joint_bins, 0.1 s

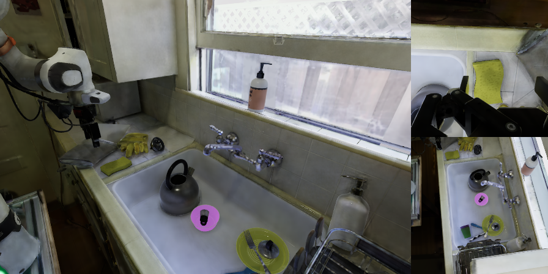R joints 7 -7 38 -153 9 145 33, 291 285 156, -4 -1 -100, -7 100 0, 88. Camera 173 -534 559, 58 67 -47, 76 -65 1

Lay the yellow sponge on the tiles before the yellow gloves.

128 128 128 128 128 128 128 255
